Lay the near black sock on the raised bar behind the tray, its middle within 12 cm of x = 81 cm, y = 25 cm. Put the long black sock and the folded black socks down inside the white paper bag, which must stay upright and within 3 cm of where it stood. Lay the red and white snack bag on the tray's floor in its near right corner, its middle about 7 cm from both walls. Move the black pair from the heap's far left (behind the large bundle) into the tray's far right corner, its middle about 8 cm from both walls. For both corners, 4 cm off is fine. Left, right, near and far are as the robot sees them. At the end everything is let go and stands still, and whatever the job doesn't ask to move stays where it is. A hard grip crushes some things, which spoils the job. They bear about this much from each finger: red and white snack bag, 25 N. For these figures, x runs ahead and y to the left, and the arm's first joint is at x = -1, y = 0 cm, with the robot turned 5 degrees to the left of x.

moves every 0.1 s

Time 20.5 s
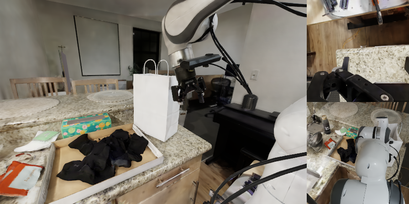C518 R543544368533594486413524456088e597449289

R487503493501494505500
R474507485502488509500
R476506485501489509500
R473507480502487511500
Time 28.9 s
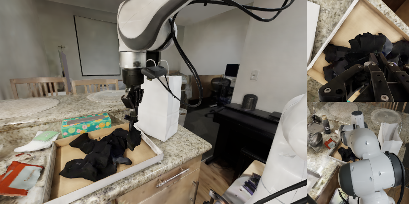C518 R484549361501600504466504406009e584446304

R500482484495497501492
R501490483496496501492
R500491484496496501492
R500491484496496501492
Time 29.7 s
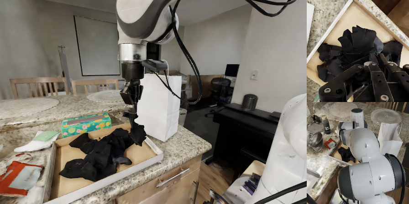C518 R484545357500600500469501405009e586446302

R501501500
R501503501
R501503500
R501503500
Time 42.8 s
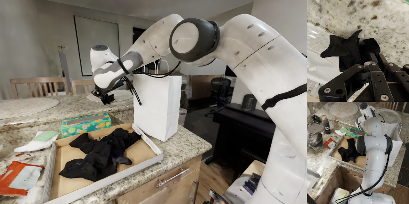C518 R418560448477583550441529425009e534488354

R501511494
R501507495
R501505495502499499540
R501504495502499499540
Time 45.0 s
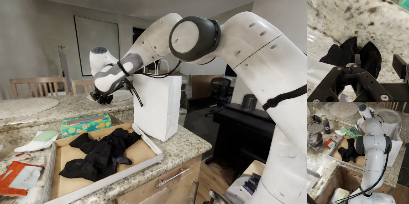C518 R419562446478583551442531425056e533487352

hold
R502479492
R505458484
R510450475498504500500
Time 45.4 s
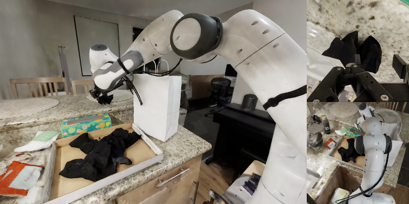C518 R418556445476582552441530425056e534484351

R517451468495507500500
R524470463491514501500
R528488461488519502500
R530500460487522502500
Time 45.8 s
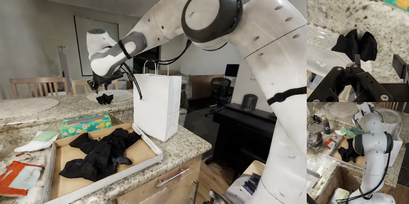C518 R423546437480585549430523432056e539475346

R529505460487524503500
R529505461487525503500
R529503462487525503500
R530502463487525503500
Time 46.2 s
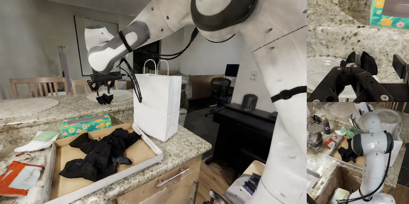C518 R430547427486590542415511449056e542470342

R530500463487525503500
R530500463487525503500
R529500463487525504500
R529500463487525504500
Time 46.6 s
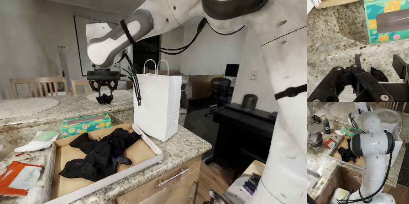C518 R437548418491594533404501471056e546465338

R529500462487525504500
R532502462487525504500
R534504461488525504500
R538506461490524505500
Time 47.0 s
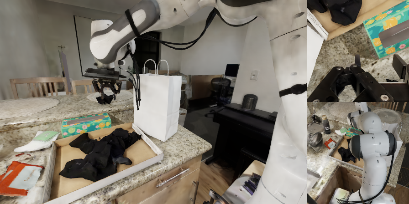C518 R444550409493597524400494496056e551460334

R541508462492523507500
R533506469495518506500
R534507470496517507500
R535508469495518508500
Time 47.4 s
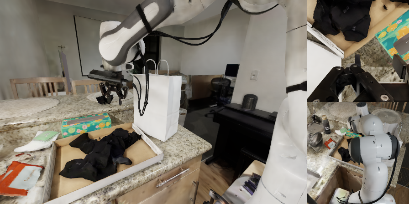C518 R454553400492598520402488517056e559454329

R531507473496516507500
R533507472496517507500
R534507471496518508500
R529505474496516508500
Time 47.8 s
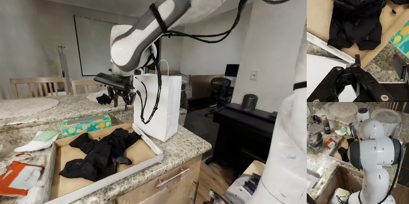C518 R464557393489598518408483534056e566451324

R530505473496517508500
R529504474496517508500
R527504475497516508500
R519500482498511506500
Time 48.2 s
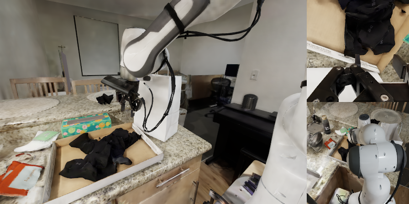C518 R473560386486597517416479549056e573448318

R516499485498509505500
R513498487498509505500
R511498489498508505500
R509498490498507504500
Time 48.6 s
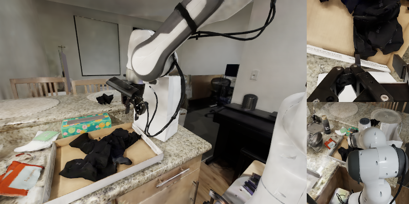C518 R478562383484597517421477556056e578447315

R507497492498506504500
R505496494498506504500
R504496495499505503500
R504496495499505503500
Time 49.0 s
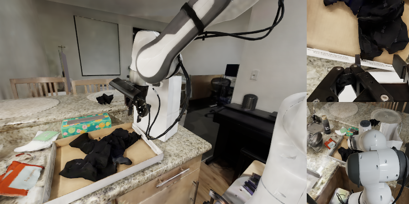C518 R481563380483597517424476561056e581446313

R503496495499505503500
R500495497499503503500
R498494499499502502500
R496493500
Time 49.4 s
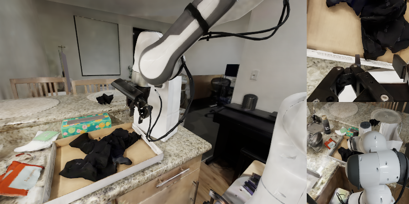C518 R482563379482597517426476563056e582446312

R495493501
R495494501
R495494501
R495494501
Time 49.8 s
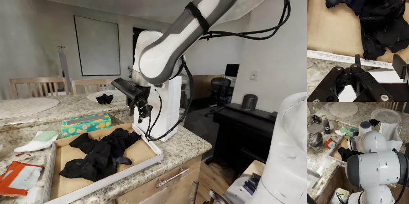C518 R482563379482597517427475564056e582446312

R496495501
R496497501
R497499501
hold
